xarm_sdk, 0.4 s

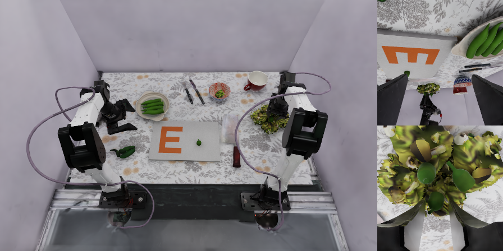R 391 -390 80, 30 -13 -95, -37 -93 1, 33. L 329 284 134, 13 -26 -96, 97 24 7, 93. Camera -198 2 934, 53 2 -85, 2 -100 -2
right.set_servo_cartesian([390.9, -389.8, 80.1, 179.6, -18.9, -21.6])
right.set_gripper_position(299)
left.set_servo_cartesian([329.1, 283.8, 133.5, 175.8, 16.6, 102.5])
left.set_gripper_position(846)

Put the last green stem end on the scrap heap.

right.set_servo_cartesian([375.7, -348.5, 107.3, 179.5, -18.2, -17.8])
right.set_gripper_position(400)
left.set_servo_cartesian([329.1, 283.6, 133.6, 175.7, 16.7, 102.5])
left.set_gripper_position(847)
